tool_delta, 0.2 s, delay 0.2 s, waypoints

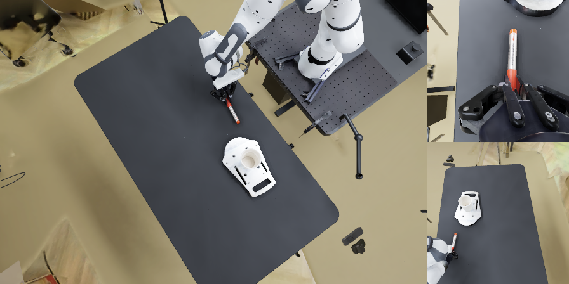R 66 1262 525, 28 82 -49, -87 -1 -50, 17. Camera 1284, 0 97 25, 100 0 0

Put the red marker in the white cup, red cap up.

R583511449507471490483
